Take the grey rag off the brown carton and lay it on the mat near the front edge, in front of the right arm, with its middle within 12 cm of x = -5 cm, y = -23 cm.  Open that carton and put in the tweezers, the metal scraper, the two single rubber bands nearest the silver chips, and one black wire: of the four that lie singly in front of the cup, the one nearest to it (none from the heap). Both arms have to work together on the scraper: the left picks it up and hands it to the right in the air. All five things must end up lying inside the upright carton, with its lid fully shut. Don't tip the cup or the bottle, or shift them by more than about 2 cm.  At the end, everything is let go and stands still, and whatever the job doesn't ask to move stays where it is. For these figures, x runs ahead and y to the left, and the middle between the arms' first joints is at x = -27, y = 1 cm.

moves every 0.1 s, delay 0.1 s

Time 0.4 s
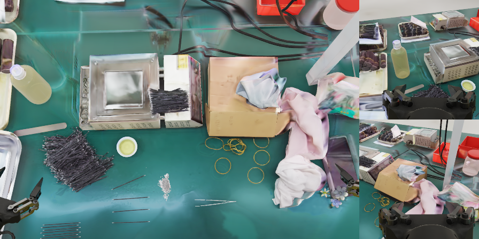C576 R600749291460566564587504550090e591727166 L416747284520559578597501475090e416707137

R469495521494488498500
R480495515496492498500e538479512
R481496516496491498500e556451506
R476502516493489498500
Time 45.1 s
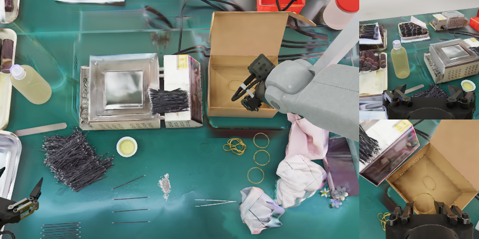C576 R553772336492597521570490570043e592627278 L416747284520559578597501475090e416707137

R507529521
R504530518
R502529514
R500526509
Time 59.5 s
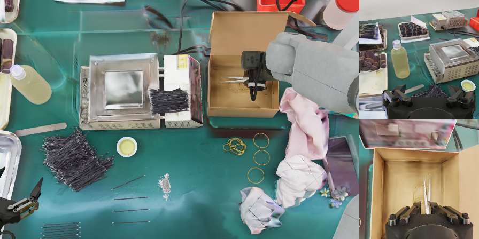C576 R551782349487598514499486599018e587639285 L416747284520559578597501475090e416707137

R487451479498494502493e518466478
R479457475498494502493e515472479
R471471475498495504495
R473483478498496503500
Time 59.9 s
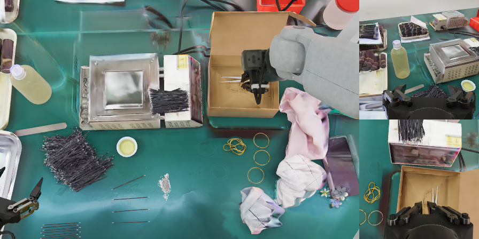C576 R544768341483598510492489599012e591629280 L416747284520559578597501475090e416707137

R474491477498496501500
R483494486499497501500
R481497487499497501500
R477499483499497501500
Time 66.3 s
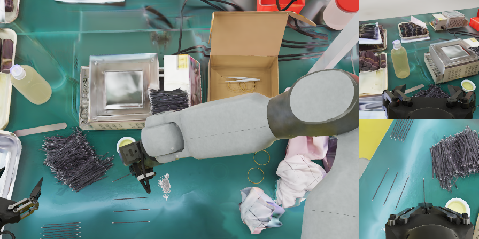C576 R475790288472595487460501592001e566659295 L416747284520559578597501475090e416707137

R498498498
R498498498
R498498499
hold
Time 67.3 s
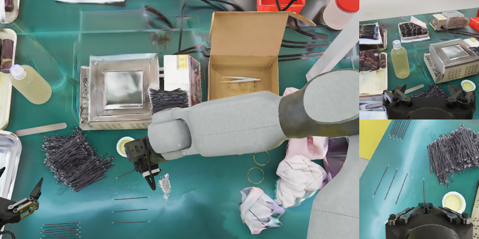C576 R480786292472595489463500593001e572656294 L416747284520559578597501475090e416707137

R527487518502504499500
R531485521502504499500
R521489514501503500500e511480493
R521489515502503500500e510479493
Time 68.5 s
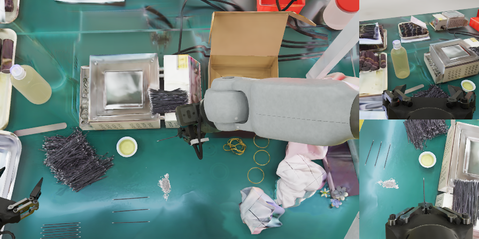C576 R508770311473596500478494597001e592637283 L416747284520559578597501475090e416707137

R527492516502504499499
R531490522503505499499
R522493516502503500499
R523494516502504500499
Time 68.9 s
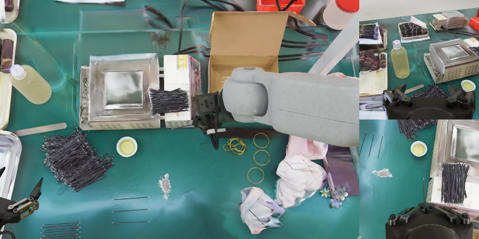C576 R516767317473596504482491598001e597635279 L416747284520559578597501475090e416707137

R529495518502504499499
R533494523502505499499
R522496517501504499499
R523498516502504499499
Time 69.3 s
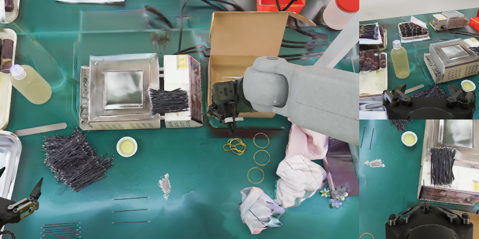C576 R526765324474596507488490599001e601634275 L416747284520559578597501475090e416707137

R528499518502504499499
R534499522502505499499
R524499516502503499499
R523503516502504499499
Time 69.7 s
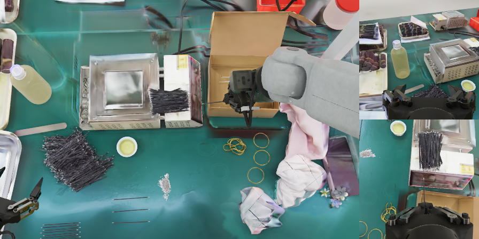C576 R536765331476596511492487599001e605634273 L416747284520559578597501475090e416707137

R526506519502505499499
R532509522502506499499
R522507514501503499499e508510496
R518515513501502499499e504514502
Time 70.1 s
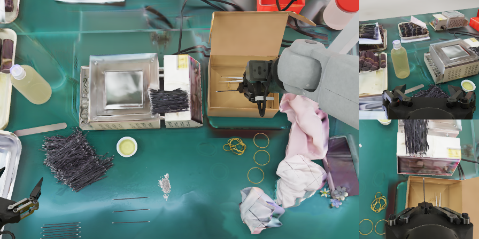C576 R546767338478596514498485599001e607637272 L416747284520559578597501475090e416707137

R515523516501502500499
R519529518501503499499
R513520512
R506523508
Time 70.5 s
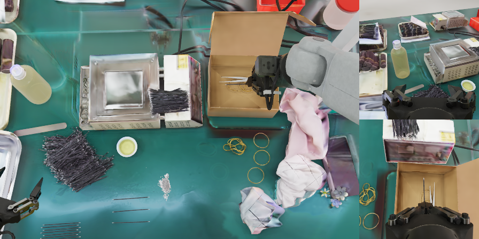C576 R551775344478596516501484599001e606643275 L416747284520559578597501475090e416707137

R502527509
R502528507
R501523506
R500516506
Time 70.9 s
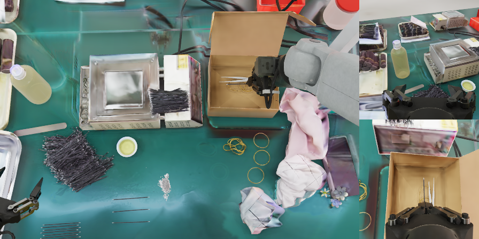C576 R552786348478596516501483599001e603649279 L416747284520559578597501475090e416707137

R499513504
R499511504e498511503
R499510503e499511502
R500509502
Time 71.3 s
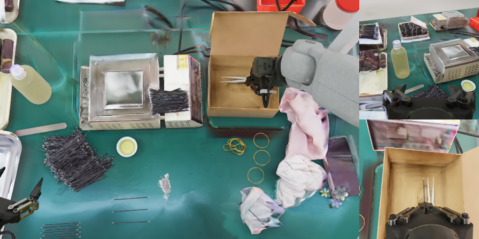C576 R551789349478596517501483599001e602652280 L416747284520559578597501475090e416707137

R501508501
R499506502
R499505502
R499505503
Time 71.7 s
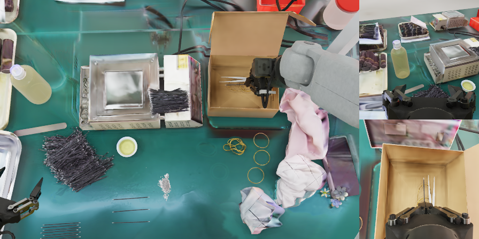C576 R552792349478596516501484599001e601655281 L416747284520559578597501475090e416707137

R499506502
R499504502
R499502501500500500514
R499501501500500500514
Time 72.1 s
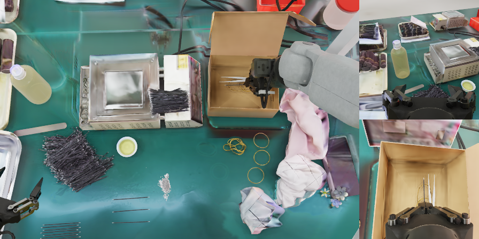C576 R552793350478596516501484599007e601655281 L416747284520559578597501475090e416707137

R499500501500499500510
hold
hold
hold
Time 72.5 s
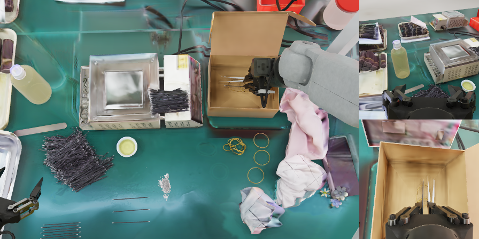C576 R551793350478596516500484599012e600656282 L416747284520559578597501475090e415707138

hold
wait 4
L499504504498504503460
L497507508495509506460
L495510511493512508460e443486528
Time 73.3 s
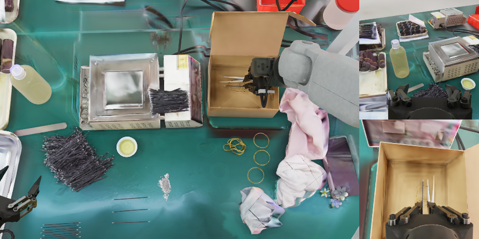C576 R551793350478596516500484599012e600655282 L415749286523564574594505466054e404705143

L493511513493513509473e438479534
L493513512492514509484
L494514511492514508493
L493513513493514509500
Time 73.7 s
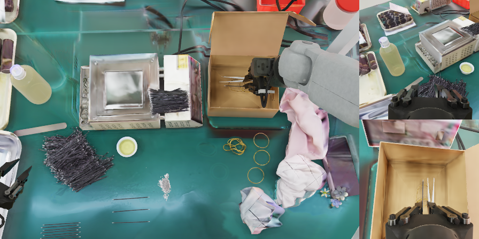C576 R551793350478596516500484599012e600655282 L414753290528573562585511449033e385698156

L493514512492513509500e454466547
L493514512492513509500e457460550
L493515510492514509500
L492519512492514509500
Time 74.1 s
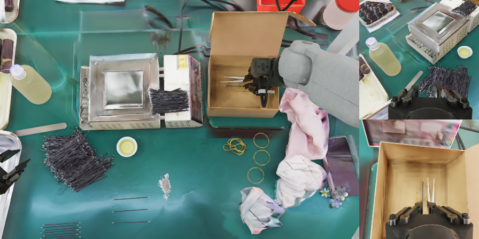C576 R551793350478596516500484599012e600655282 L412759295529583547571514431033e367684176

L491521517492513509500
L489524519492513509500e480445575
L486527521492513510500e490434585
L486531518491513510500
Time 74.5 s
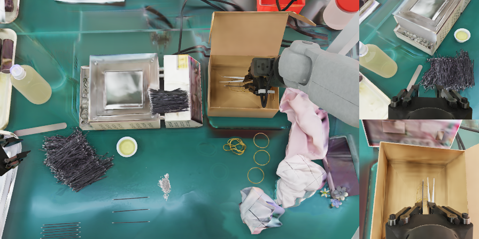C576 R551793350478596516500484599012e600655282 L410769305527592529551512415033e360663209

L485531518491513510500
L485532518492513510500e524467579
L486529517493512509500
L489519510495507507500
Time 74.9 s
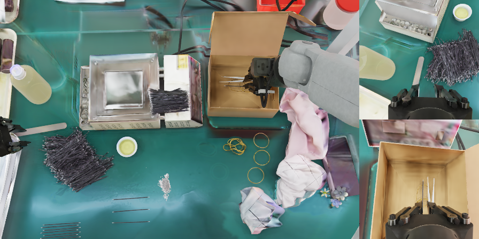C576 R551793350478596516500484599012e600655282 L406780311520597516535508407033e364649236

L492514509496506505500
L495514509496507504500
L494513511497506504500
L494511508498505504500
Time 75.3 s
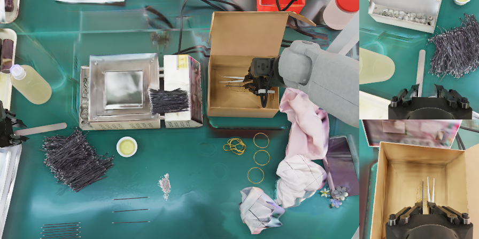C576 R551793350478596516500484599012e600655282 L403786314515599508525504403033e371648250

L495508506498503503500
L497506504498503502500
L498505504499502502500
L498505504499502502500
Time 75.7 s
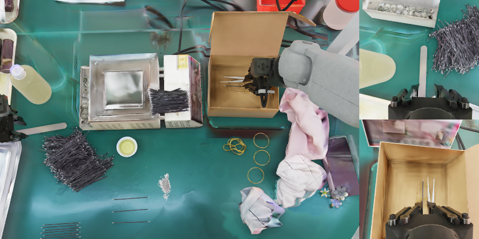C576 R551793350478596516500484599012e600655282 L403788316512599506521503402033e374649255

L498505504499503501500
L498505504499503501500
L498505504498502502500
L499503503
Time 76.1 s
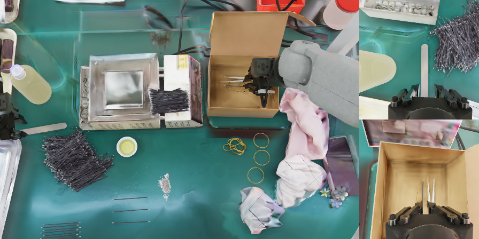C576 R551793350478596516500484599012e600655282 L402791317510599503518501402033e376650258

L500500502
hold
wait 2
L508508501500500498500
L516515503501499496500
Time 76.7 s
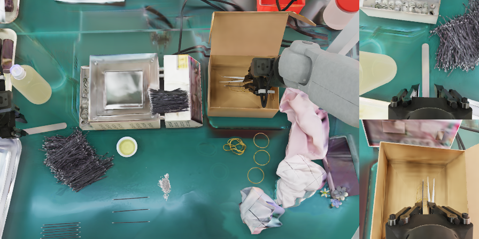C576 R551793350478596516500484599012e600655282 L403792318511599503517501402033e377651260

L515518503501500496500
L510517502
L503514502
L501510502
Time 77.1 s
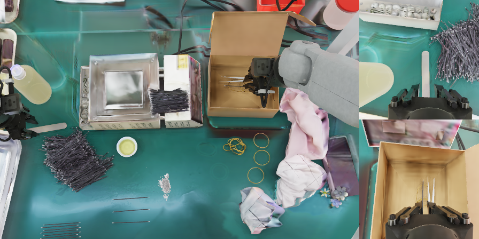C576 R551793350478596516500484599012e600655282 L408798318515599503517501402033e379655262

L499508502
L500507502
L500505501500499499477
L500503500500499499478
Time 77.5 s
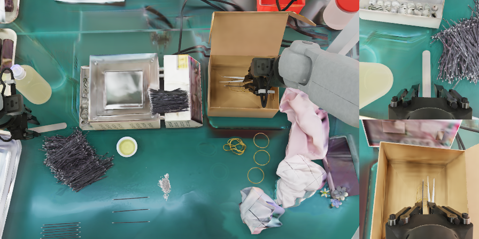C576 R551793350478596516500484599012e600655282 L407800319515599504518502402021e379657263

L500502497500500500485
L500501497500500500493
L501501497499500500493
L500501498499500500493
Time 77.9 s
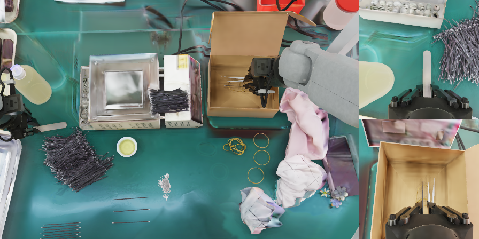C576 R551793350478596516500484599012e600656282 L407800319515599504518502402017e379657263

L503496499
L505490500
L511482502
L514478503
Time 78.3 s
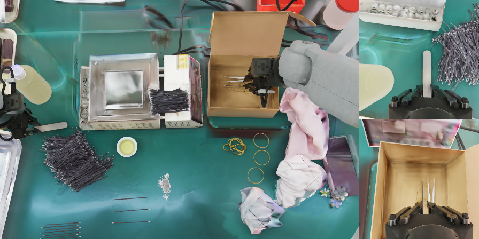C576 R551793350478596516500484599012e600656282 L409797319515599504519501402017e379655262

L514470502
L511464500
L505477500
L502493499
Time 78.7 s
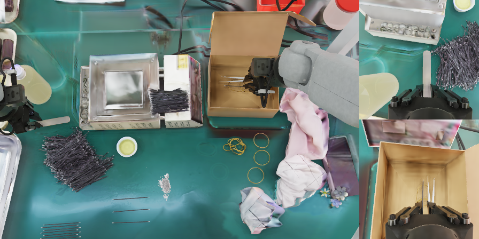C576 R551793350478596516500484599012e600656282 L413785320516599504519501402017e378649260

L499501498
hold
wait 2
R504485497 L503488487500501500490
R507470495 L507477474500502499490
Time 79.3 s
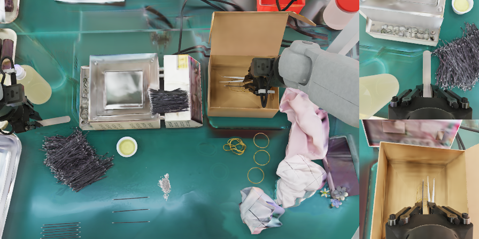C576 R552790349478596515500484599012e603652279 L413782317515599504518501402017e375646255

R508455493 L520470466500502497490
R507450489 L529469463500503497490
R500457484500501502525 L535476471500503497490
R494467482500501502525e519486477 L536484480500503498490
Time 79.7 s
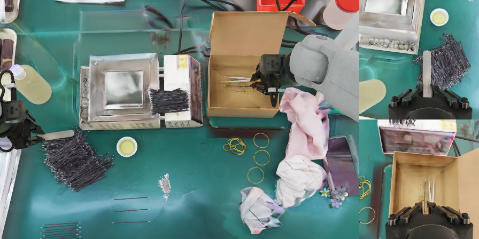C576 R554775344478596515500484599021e608644273 L422773305518598503516501401017e372642248

R491473480499500502516e517491480 L535487485500502498490
R492481489 L523491492
R490486488499500503500 L524495496501502498490
R485487479497500503500 L532497498
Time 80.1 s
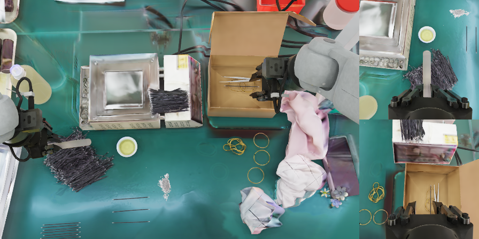C576 R551767336475596513500487599036e613640267 L435769302520598504514501401017e373639250

R480485475497500504500 L540497495500502498490e516493521
R486489486499500503500 L525498496e514491516
R486492485498500503500 L523499497
R482492479498500503500 L530499499500501499490
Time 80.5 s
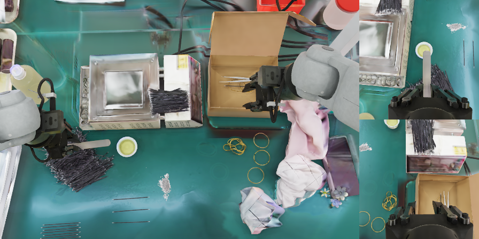C576 R545764328472596509501491600036e616639264 L447768302522598504512501401017e378638256

R478491474498499503500 L539499497500502498490
R485493484 L524500498e517493516
R485493485498500502500 L525499497500502499490e521490517
R482492480498500503500 L529499499
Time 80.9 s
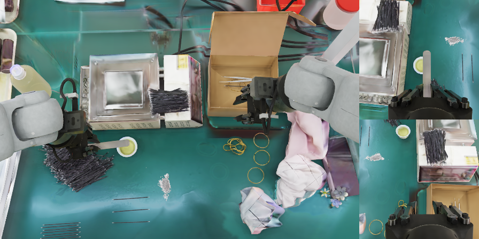C576 R539762319469595505500494600036e617639263 L459768302523597503511501401017e384637264

R477491476498499504500 L537499498500502499490
R485494485 L524500498
R486494485499500502500 L524499499500501498490e523490515
R483493481498500502500 L531499500e531488519
